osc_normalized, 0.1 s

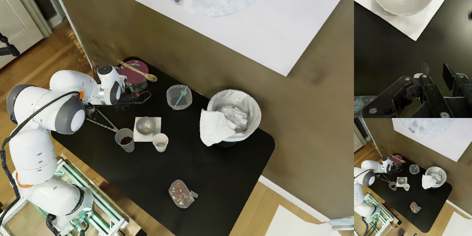R 522 193 138, 7 -5 -100, -94 33 -9, 25. Camera 164 -451 1291, 38 28 -88, 63 -78 2

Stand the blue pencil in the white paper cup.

[0.073, -0.042, 0.027, 0.016, -0.012, -0.067, 0.41]
